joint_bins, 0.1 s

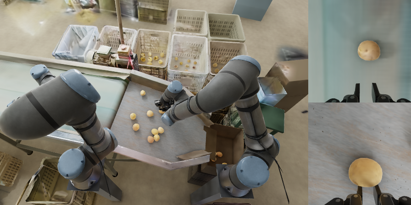R joints -40 -129 -115 -10 91 220, 491 -1 411, 16 23 -96, -18 96 20, 20. L joints -43 -87 -131 -55 88 147, 358 557 573, -2 -7 -100, -98 18 0, 21. Camera -189 32 1494, 55 1 -83, 4 -100 1

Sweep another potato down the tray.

128 129 124 130 131 116 59 128 128 128 128 128 128 59
